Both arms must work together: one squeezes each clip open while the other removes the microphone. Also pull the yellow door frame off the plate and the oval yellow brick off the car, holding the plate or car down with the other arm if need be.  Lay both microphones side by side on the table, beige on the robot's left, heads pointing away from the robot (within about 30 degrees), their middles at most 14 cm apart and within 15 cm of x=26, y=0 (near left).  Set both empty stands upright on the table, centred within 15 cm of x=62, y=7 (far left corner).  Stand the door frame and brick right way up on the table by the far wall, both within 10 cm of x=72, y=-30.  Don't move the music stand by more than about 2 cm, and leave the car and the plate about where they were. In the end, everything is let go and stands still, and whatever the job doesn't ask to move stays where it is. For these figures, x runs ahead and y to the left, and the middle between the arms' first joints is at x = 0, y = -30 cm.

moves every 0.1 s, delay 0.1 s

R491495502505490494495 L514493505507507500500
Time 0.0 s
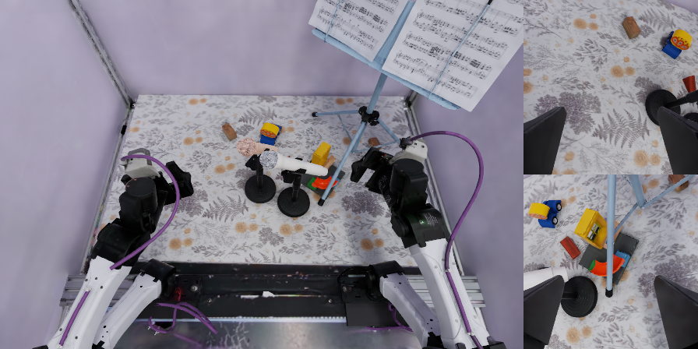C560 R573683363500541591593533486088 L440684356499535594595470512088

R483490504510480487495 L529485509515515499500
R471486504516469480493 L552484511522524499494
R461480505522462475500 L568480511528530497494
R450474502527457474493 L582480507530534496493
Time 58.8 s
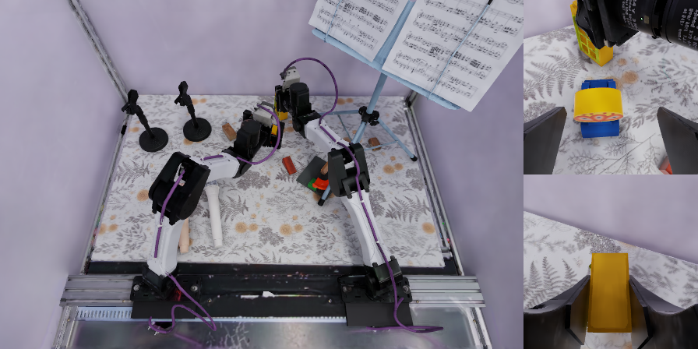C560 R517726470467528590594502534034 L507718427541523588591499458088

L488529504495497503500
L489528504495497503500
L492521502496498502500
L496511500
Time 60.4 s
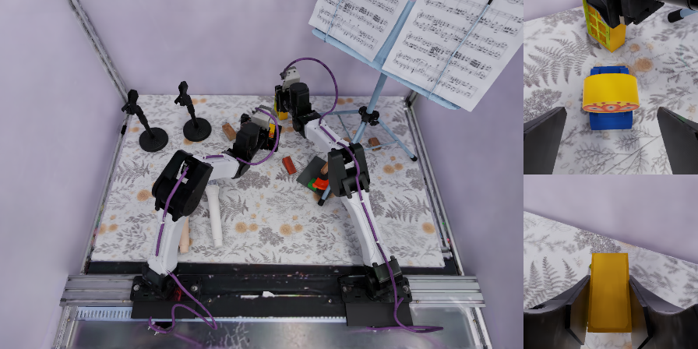C560 R517726470467528590594502534034 L503726428538528588592501461088

R499501499499500500531 L501498499
L501498499
L501497500
L501497500
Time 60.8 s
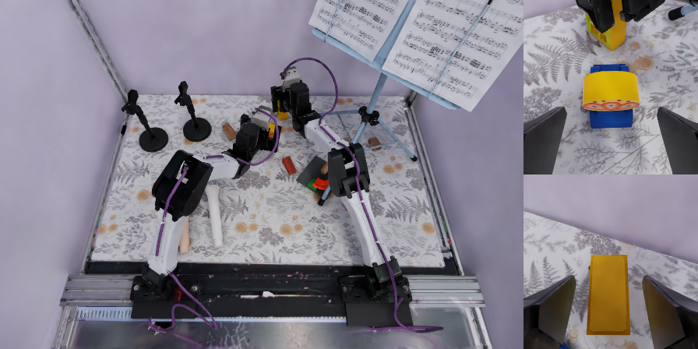C560 R517726470467528590594502534066 L503726428538528588592501461088

L501497500
L501497500
L501497500
L501497500
L501497500
L501497500
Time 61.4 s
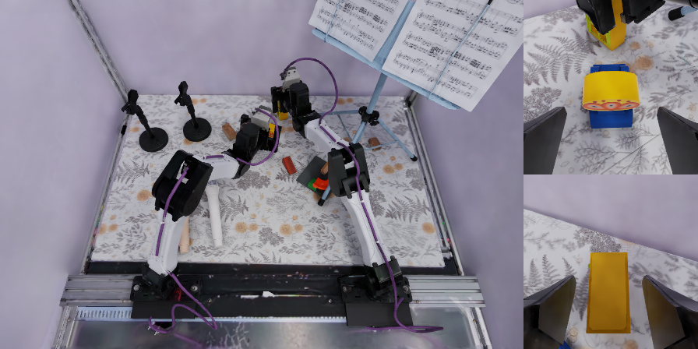C560 R517727469467529590594502533066 L503726428538528588592500461088

R501498501 L501498500
R500498501
R500498501
R500486497504500501500
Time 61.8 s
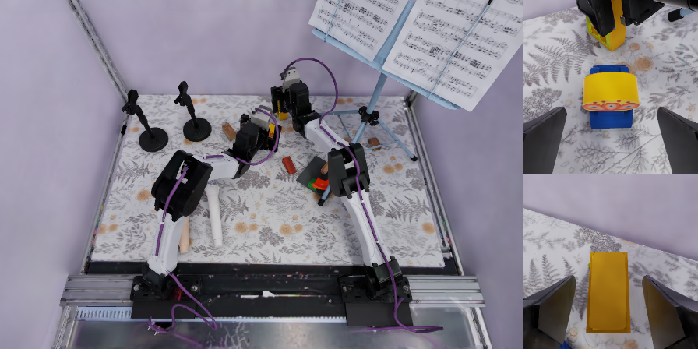C560 R517727469467529590594502533066 L503726428538528588592500461088

R502473494508500502500
R507461482509500503500
R511439472511500504500
R510425467510500507500
R507422467509500510500
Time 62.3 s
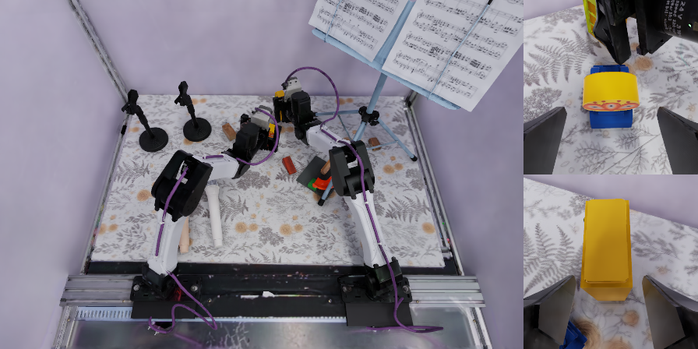C560 R520732461468535588594502533066 L503726428538528588592500461088

R501445469494503520500
R498478469478505527500
R494501473467506533482
R495513474462506535482
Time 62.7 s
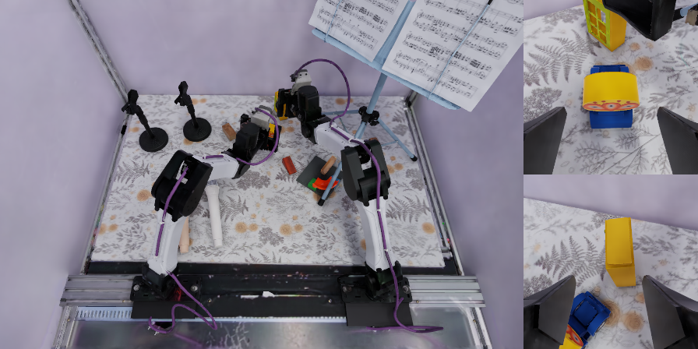C560 R520718453465534587594519529063 L503726428538528588592500461088

R495508480462508536469
R494504485464509537481
R491510487462509536468
R489525486460509536480
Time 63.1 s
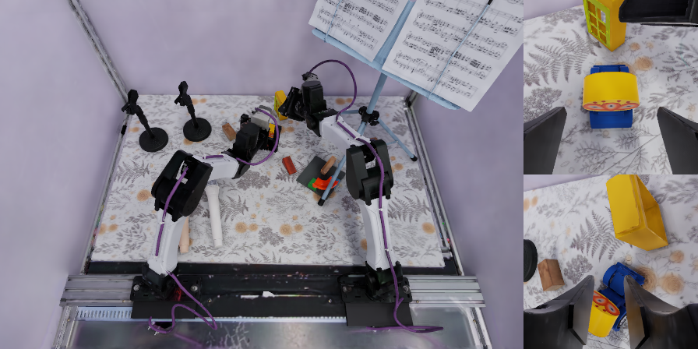C560 R519720448458549576583555510028 L503726428538528588592500461088

R489534486459508533475
R491534485459508531488
R493523489465507527494
R495513493470507524500
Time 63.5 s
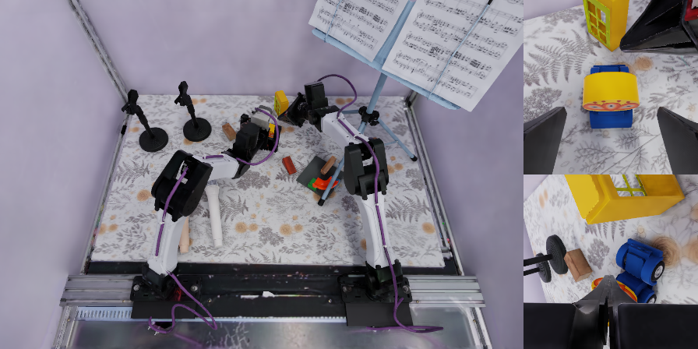C560 R516729445448560561562576479000 L503726428538528588592500461088

R498506498480505517500
R501503502488503511500
R502502501493501507500
R503501501496500504500
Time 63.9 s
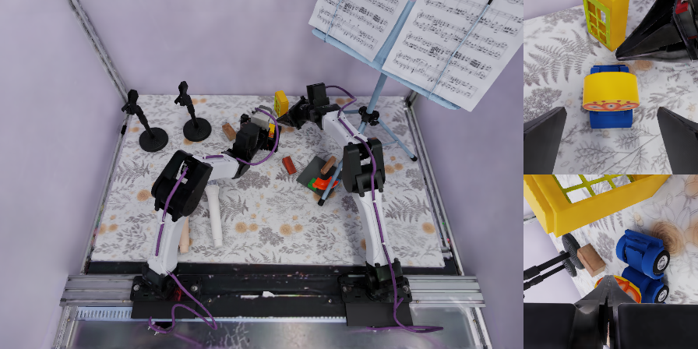C560 R515731445442562553548579461000 L503726428538528588592500461088

R503500500498500503500
R503500501
R503500501
R503501501
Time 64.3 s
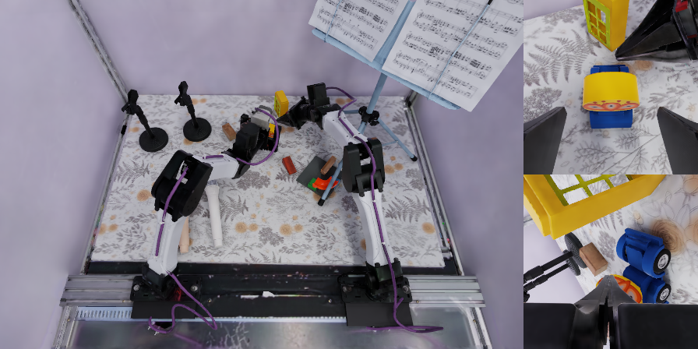C560 R514731445441562552546579459000 L503726428538528588592500461088

R503501501
R502501501
hold
hold
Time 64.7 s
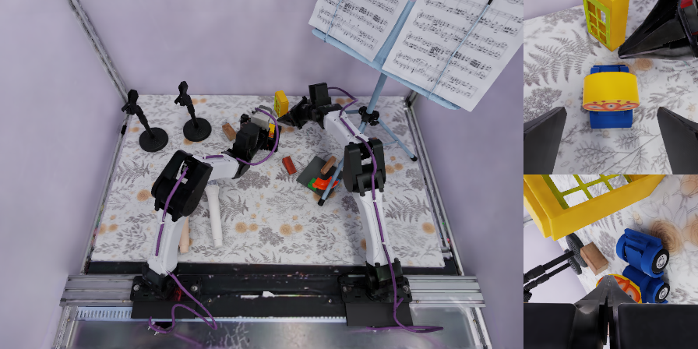C560 R515731445440561552545579458000 L503726428538528588592500461088

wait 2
R499498501
R499498501
R497501503502501500500 L503505506
R494505504504503500500 L506510512500501500500
R493511502503503500500 L507514517
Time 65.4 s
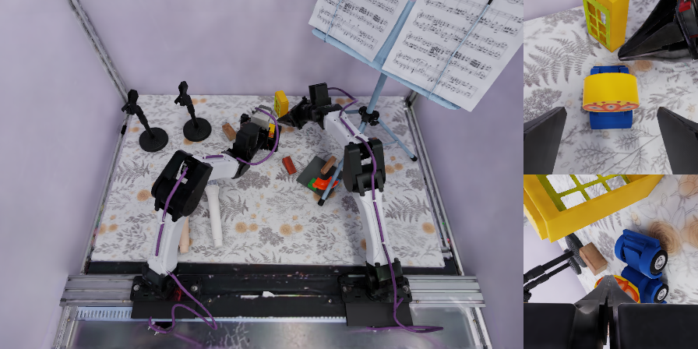C560 R515731445440561552545579459000 L504724428538527589592500461088

R493518498501504499500 L506526517
R494520493498503499500 L503536514496501503500
R492518492 L501536512496501503500
R492513493 L499529511497501503500
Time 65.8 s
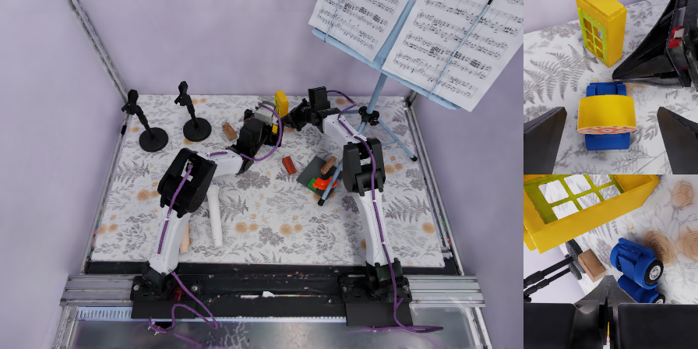C560 R515735446441560554543580459000 L507726433539525589592500460088

R494512494 L498523509498501502500
R496514493 L497520506498501502495
R497516492498500498500 L497520503497500502495
R497516493498500498500 L497520502497500503490
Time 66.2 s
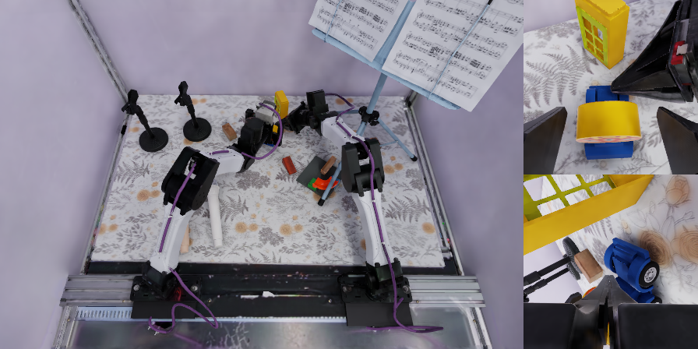C560 R514737445441560554543580458000 L507727436539525589592499460085

R497513494 L497520501497500503493
R497514495 L496520501497500503489
R497516495 L496522500497500503493
R497517494498501498500 L496520500497500503460
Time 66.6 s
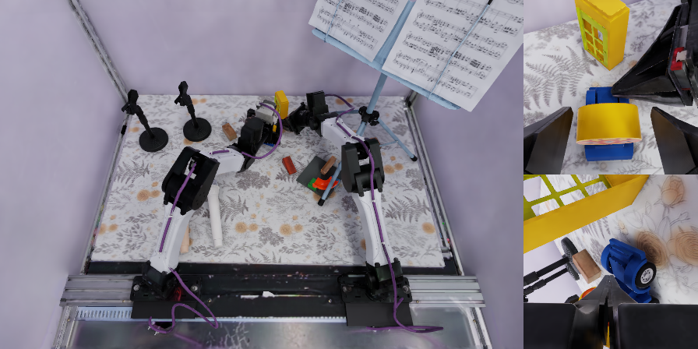C560 R514738445441559554543580459000 L507728436539525588592499460073

R497518494498501498500 L497513500498500502460
R497517493498501498500 L498504501500500501460
R497516493498501498500 L498504500499500501460
R497516493497501498500 L498504499499500502460
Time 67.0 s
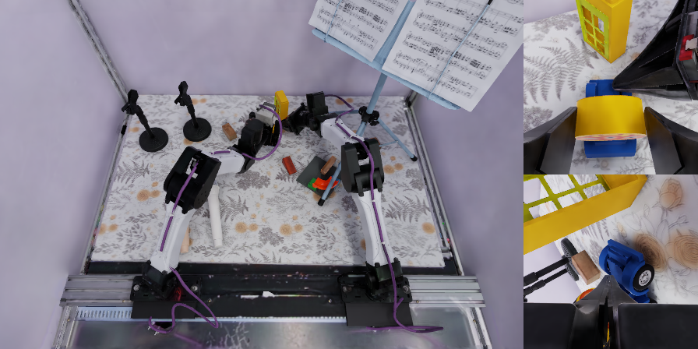C560 R514738445440559554543581459000 L507731436539527588592500460062

R497515493497501498500 L498503499
R497514493498500498500 L498501499
R498513494498500498500 L498499499
R499511494498500498500 L498496498
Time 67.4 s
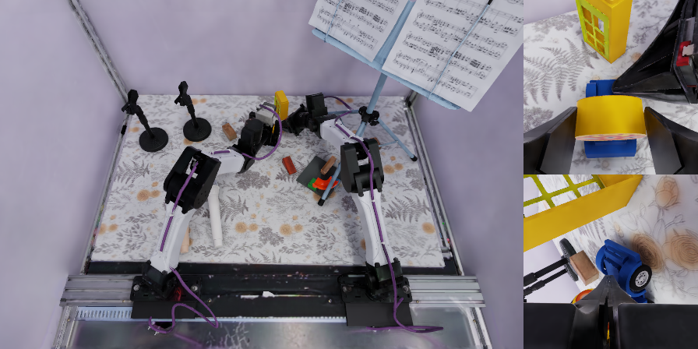C560 R513739445440559555542581459000 L507731436539527588591500459062

R500511494497500497500 L498493498498500501490
R500511493496500497500 L498489498
R501511493496500497500 L498485498
R501510493496500497500 L498480498
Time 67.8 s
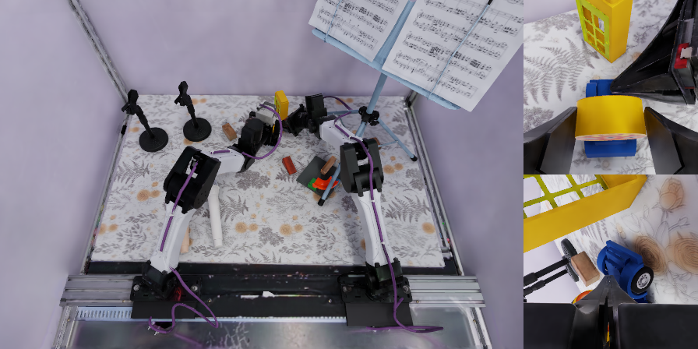C560 R513739445440558556542582460000 L507731436539528588591500459062

R501510493496500497500 L498475498500500500490
R501510493496500497500 L498475498
R502510493496500497500 L499476498
R503510494496500498500 L500476499
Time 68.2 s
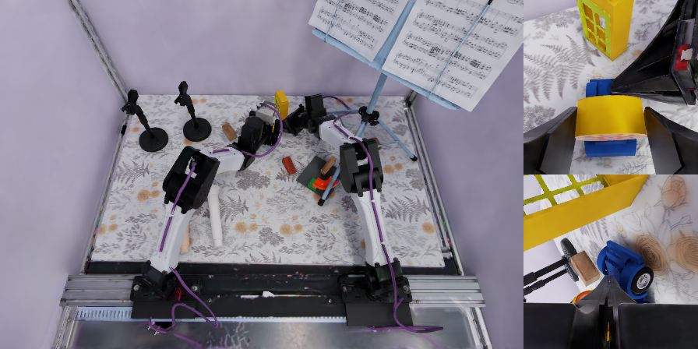C560 R512739445440558555542582460000 L507731436539530587591501459062

R504510494496500498500 L501476499503500499490
R504509495496500498500 L501476499503500498490
R503508496497500498500 L501476499503500498490
R503508496497500498500 L501477500503500498490
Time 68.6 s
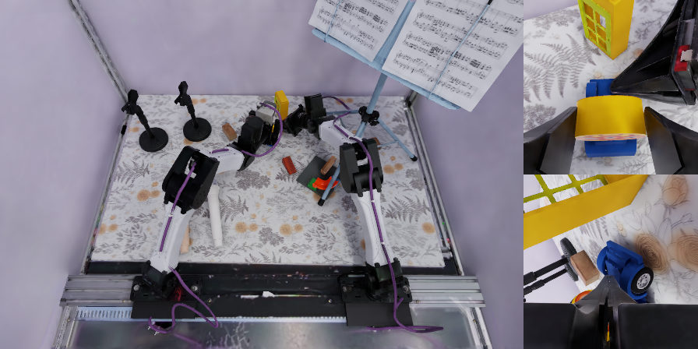C560 R512739445440558555542581460000 L506731436538531587591501459062

R504508497497501498500 L501478500503500498490
R506509498498501498500 L502479501504500497490
R506508499 L503482502504500497490
R507508500 L503491501503500498490
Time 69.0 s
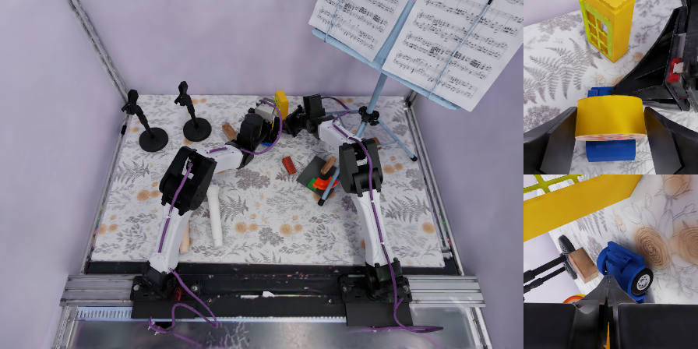C560 R511739444440559554543581460000 L506726436538530587591501459062

R507508501 L503502501
R507508501 L502509500
R507508501 L502510500
R507508501 L501510500
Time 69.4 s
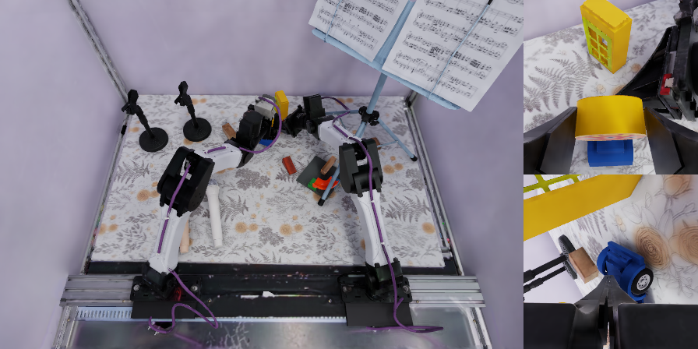C560 R511739444440559554543581460000 L506722436539527588591501459062

R507508501 L501511499
R507508501 L500512499
R507508501 L500513499
R507508501 L499513499
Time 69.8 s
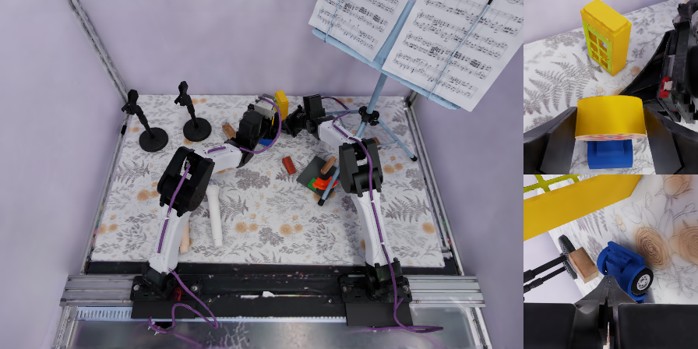C560 R511739444440559554543581460000 L506722436539526588591501459062

R507508501 L500510499
R507508501 L500505499
R507508501
R507508501
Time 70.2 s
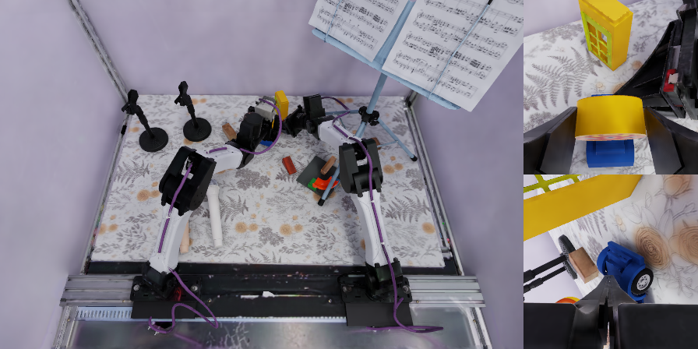C560 R511739444440559554543581460000 L506725436539528588591501459062

R507508501
R507508501 L497504508498504501490
R507508501 L494509515496508502490
R506508500 L486515534495510502490
R506508500 L476518551494510502490
R503487502501500500500 L468519565496508502490
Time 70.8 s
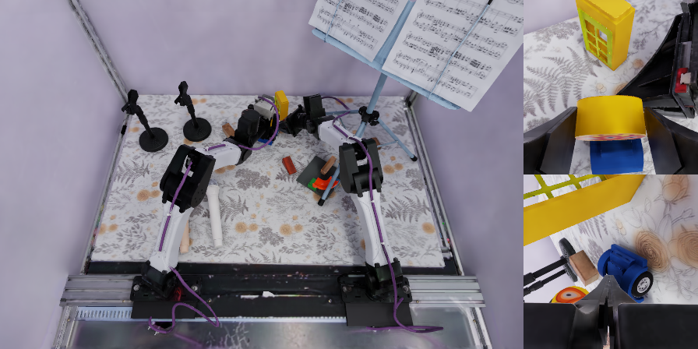C560 R512740444441559556543581460000 L505728442543530585589499455062

R501465504505499502500 L466523568496507502490
R500448506508499502500 L474522554496506503490
R500432508512499503500 L482517541496506502490
R498434510513499504500 L491508526498505502490
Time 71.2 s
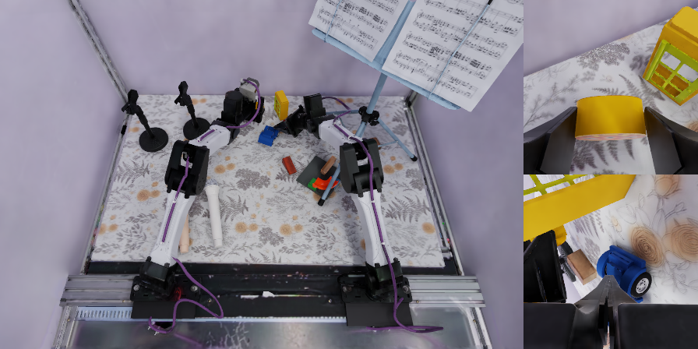C560 R513740443442562554544579457000 L492733465545530584589499454062

R497434514515499505500 L495496519501504501490
R495435516516499507500 L500498511502503501490
R494434517517499508500 L501503506
R494434517517499508500 L503510503
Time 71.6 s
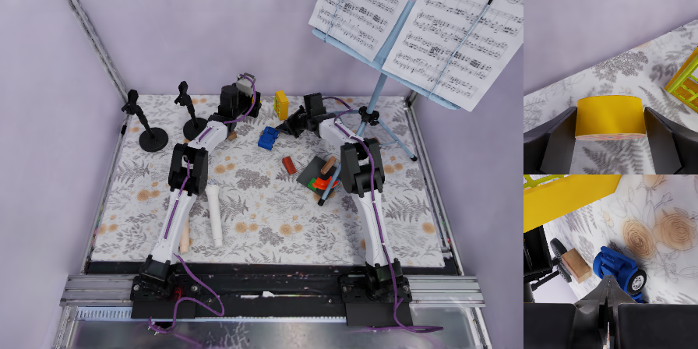C560 R514740442444564552546576455000 L491734471546529584588499452062

R494434517517499508500 L503514502
R493436517517498508500 L502511502
R493442516515498507500 L503507502
R493455514513499506500 L503500503
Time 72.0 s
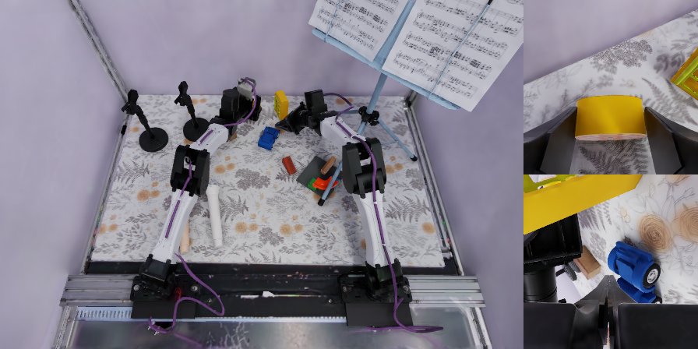C560 R514733443444561555545579459000 L491740471546531583588499452062

R494471512510499505500 L503499503
R495484509506499504500 L502499502
R497492506503499503500 L502499501
R498496504 L502499501
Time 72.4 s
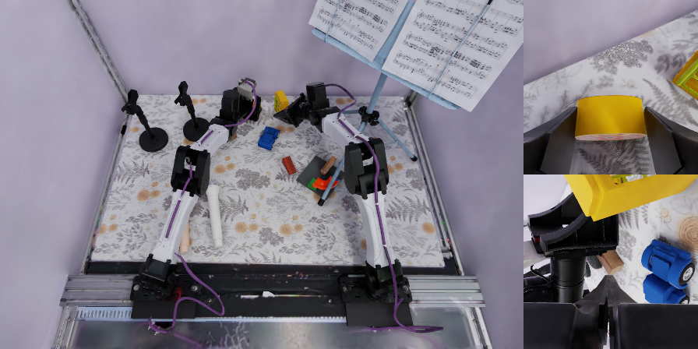C560 R512724445441554560543584467000 L491741472546530583588499452062

R500503502 L502499501
R501509500 L502499501
R501511499 L502499501
R502511499 L502499501
